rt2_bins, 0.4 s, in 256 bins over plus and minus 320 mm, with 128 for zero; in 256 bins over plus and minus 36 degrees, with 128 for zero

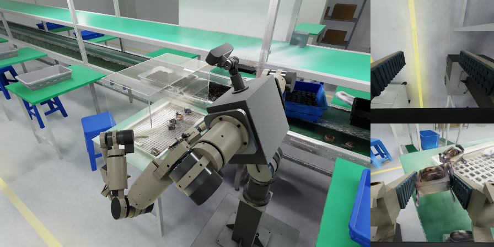R 394 30 46, 40 81 -43, 90 -44 -1, 46. L 371 455 91, -2 1 -100, 1 -100 -1, 75. Camera -255 806 923, 48 -67 -56, -81 -59 0

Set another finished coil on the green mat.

0 128 128 123 128 128 128 255 128 128 128 128 128 128 1
